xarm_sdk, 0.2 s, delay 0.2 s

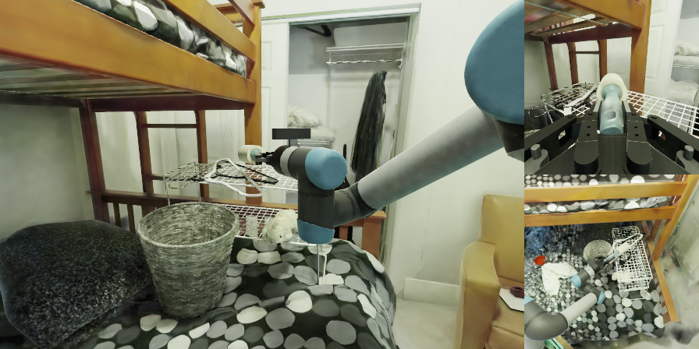R 721 120 453, 99 -16 -5, -16 -99 0, 25. Camera 87 526 556, 84 -51 -20, -52 -85 0
arm.set_servo_cartesian([721.2, 120.0, 453.4, -177.5, -87.4, -11.6])
arm.set_gripper_position(251)

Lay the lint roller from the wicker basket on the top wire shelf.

arm.set_servo_cartesian([673.4, -18.6, 447.2, -177.5, -86.8, -17.6])
arm.set_gripper_position(1)
